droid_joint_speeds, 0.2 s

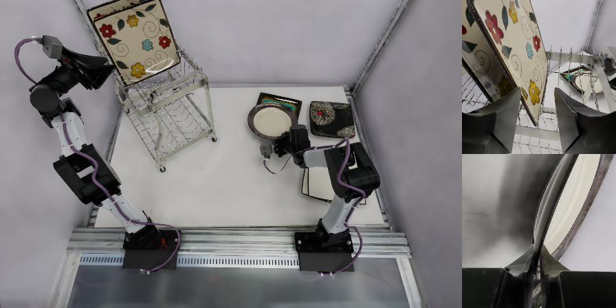R joints 16 104 43 22 -10 -96, 436 -194 50, 69 37 -62, 56 26 78, 5. L joints 36 103 90 74 77 -61, 418 396 457, 69 -71 17, -72 -70 1, 42. Camera -171 15 969, 49 1 -87, 2 -100 -1

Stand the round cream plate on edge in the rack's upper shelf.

[0.01, 0.14, 0.06, -0.36, -0.05, 0.02, 1.00, 0.00, -0.02, -0.01, -0.09, 0.00, 0.10, 0.52]
